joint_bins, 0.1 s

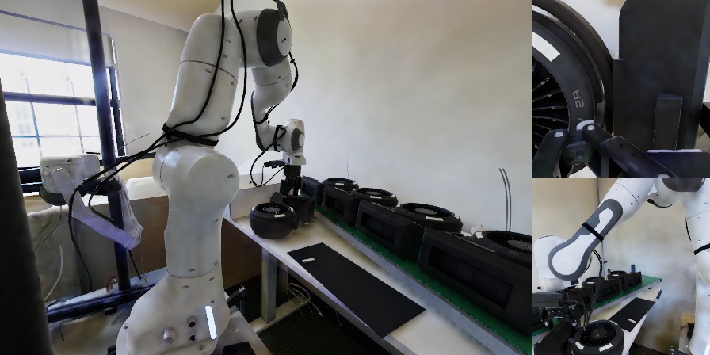R joints 10 14 22 -123 -6 136 103, 471 306 95, -3 1 -100, 91 42 -2, 85. Camera -75 -438 381, 48 85 -20, 87 -49 1

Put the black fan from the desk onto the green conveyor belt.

128 128 128 128 128 128 128 245
